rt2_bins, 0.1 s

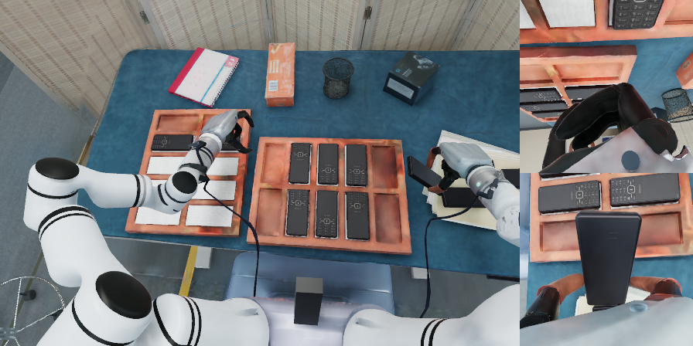R 378 -289 109, -7 43 -90, 99 -5 -10, 54, tips -6 85 130, -14 134 147, -18 83 83, -33 84 73, -48 86 62. L 476 164 125, 9 -68 -73, 100 4 8, 66, tips 12 82 131, 27 137 147, 33 80 94, 46 78 77, 62 74 66. Camera 3 2 889, 43 15 -89, 9 -99 -12

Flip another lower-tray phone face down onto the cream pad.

0 127 117 125 116 127 130 175 128 128 128 128 128 128 128 128 128 128 128 128 128 128 128 131 136 124 141 128 129 68 128 128 128 128 128 128 128 128 128 128 128 128 128 128 128
